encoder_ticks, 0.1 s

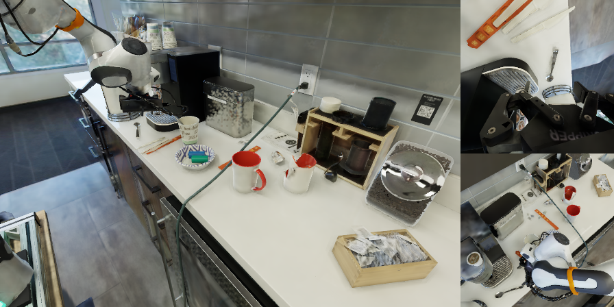R joints 20 8 10 -125 49 149 -82, 527 356 125, 12 55 -83, -94 32 8, 83. Camera 242 -586 515, 53 65 -54, 78 -63 1
2270,2144,2157,628,2608,3738,1117,83

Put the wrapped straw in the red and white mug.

2270,2119,2098,711,2379,3580,1465,88
